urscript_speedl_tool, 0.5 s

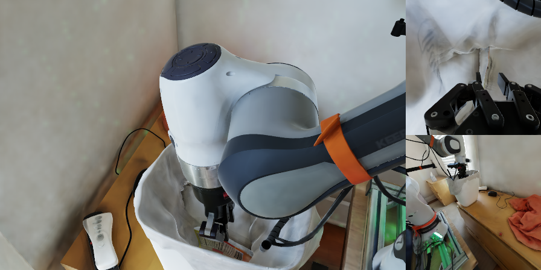R 40 533 297, 16 99 -3, -31 2 -95, 36. Camera 744, 0 71 70, 100 0 0

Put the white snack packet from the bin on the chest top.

speedl(in_tool([-0.007, 0.002, 0.067, 0.01, 0.00, -0.01]), a=5)
rq_move(151)
